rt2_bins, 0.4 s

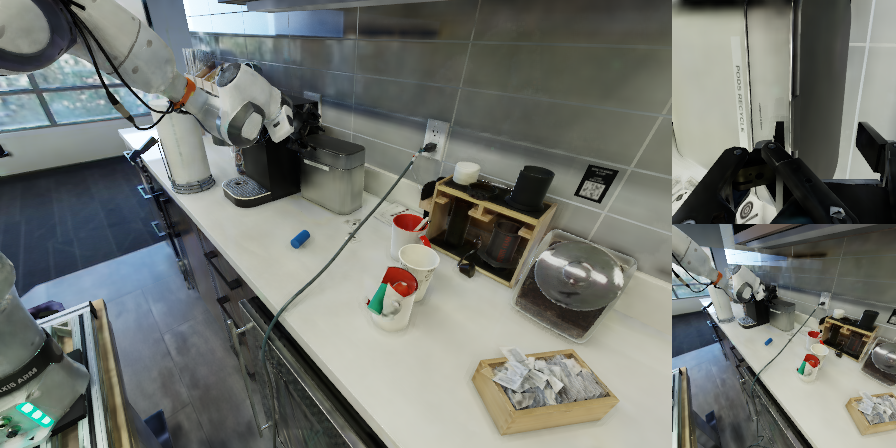R 781 191 245, 79 14 -60, 59 9 80, 60. Camera 246 -573 521, 53 65 -54, 78 -62 1

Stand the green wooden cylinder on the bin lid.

0 128 128 128 128 128 128 79
